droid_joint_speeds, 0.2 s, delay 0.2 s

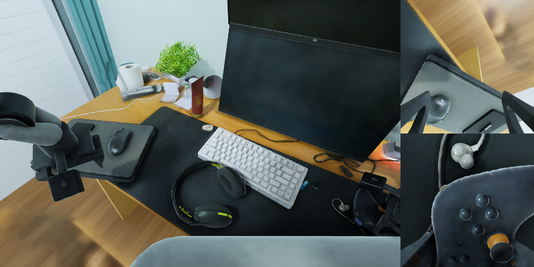R joints -5 129 -41 -137 50 15 -19, 261 -396 29, 8 11 -99, 71 -70 -2, 58. L joints -94 88 -100 -110 -36 -40 -47, 331 328 155, 12 4 -99, -45 89 -1, 76. Torso joints 560. Base. Camera 64 59 533, 72 0 -70, 0 -100 0

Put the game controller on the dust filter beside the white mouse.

[0.00, 0.00, 0.00, 0.00, 0.01, -0.01, -0.01, 0.81, 0.00, 0.00, 0.00, 0.00, 0.00, 0.00, 0.00, 0.16, 0.000, 0.000, 0.000, 0.00]
